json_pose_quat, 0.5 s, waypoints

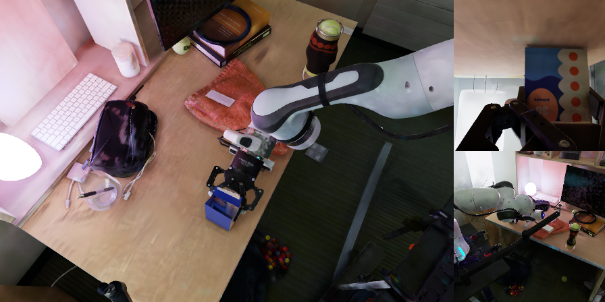R 562 215 55, -26 87 -43, -96 -29 -1, 73. Camera 413 351 804, 32 -32 -89, -69 -72 1
{"arm": {"position": [0.562, 0.215, 0.055], "rotation": [0.322, -0.678, 0.503, 0.428], "gripper": 0.073}}

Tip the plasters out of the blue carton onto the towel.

{"arm": {"position": [0.559, 0.216, 0.056], "rotation": [0.318, -0.679, 0.505, 0.428]}}
